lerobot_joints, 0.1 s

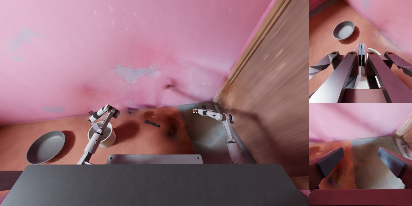R joints 110 -78 -87 -76 16 53 -7, 691 -401 296, 70 1 -71, 1 -100 -1, 78. L joints -97 -97 106 -89 51 100 -71, 554 522 340, 12 70 -70, 90 -37 -21, 2. Torso joints 129. Base. Camera 113 -2 1085, 64 0 -77, 0 -100 -1
{"right_j1.pos": 109.8, "right_j2.pos": -77.7, "right_j3.pos": -87.3, "right_j4.pos": -76.4, "right_j5.pos": 16.2, "right_j6.pos": 52.6, "right_j7.pos": -7.3, "right_grip.pos": 100, "left_j1.pos": -97.2, "left_j2.pos": -97.4, "left_j3.pos": 106.1, "left_j4.pos": -88.9, "left_j5.pos": 51.2, "left_j6.pos": 99.9, "left_j7.pos": -71.2, "left_grip.pos": 2, "t1.pos": 129.0, "forward.pos": 0.0, "left.pos": 0.0, "turn_left.pos": 0.0}

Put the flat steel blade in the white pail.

{"right_j1.pos": 109.8, "right_j2.pos": -77.7, "right_j3.pos": -87.3, "right_j4.pos": -76.4, "right_j5.pos": 16.2, "right_j6.pos": 52.6, "right_j7.pos": -7.3, "right_grip.pos": 100, "left_j1.pos": -97.2, "left_j2.pos": -97.4, "left_j3.pos": 106.1, "left_j4.pos": -88.3, "left_j5.pos": 50.9, "left_j6.pos": 99.6, "left_j7.pos": -72.2, "left_grip.pos": 0, "t1.pos": 129.0, "forward.pos": -0.2, "left.pos": 0.2, "turn_left.pos": 0.0}
